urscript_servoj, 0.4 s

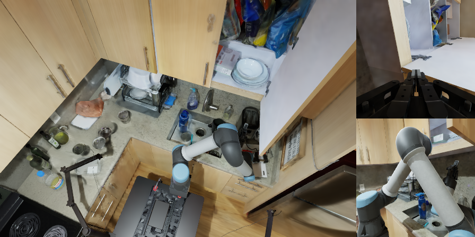R joints -252 -46 107 -311 -57 -22, 398 -354 635, 60 -9 80, -80 -6 60, 1. Camera -444 -110 1876, 52 15 -84, 28 -96 0
servoj([-4.3953, -0.8040, 1.8595, -5.4359, -0.9968, -0.3852])
rq_move(251)

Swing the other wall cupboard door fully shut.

servoj([-4.6231, -0.7958, 1.5310, -5.4094, -1.0248, -0.0291])
rq_move(255)
